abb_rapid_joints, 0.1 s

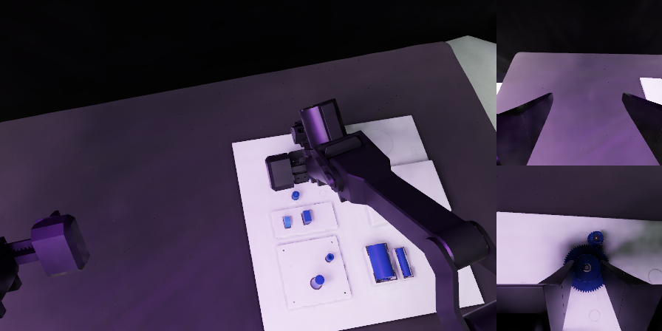R joints 10 112 72 -21 4 8, 458 -186 32, 49 0 -87, 1 -100 0, 29. L joints 0 71 73 -45 1 -1, 352 245 267, 74 -2 -68, 0 -100 3, 86. Camera 157 -4 754, 40 -8 -91, -21 -98 -1
T_ROB_R: MoveAbsJ [9.6,112.4,72.2,-20.8,4.4,7.8], vmax, fine, tool0;
T_ROB_R: g_MoveTo 29.0;
T_ROB_L: MoveAbsJ [-0.1,71.0,73.2,-44.8,1.2,-1.0], vmax, fine, tool0;
T_ROB_L: g_MoveTo 86.0;

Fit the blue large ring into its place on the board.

T_ROB_R: MoveAbsJ [9.6,112.3,72.0,-20.6,4.4,7.8], vmax, fine, tool0;
T_ROB_R: g_MoveTo 44.1;
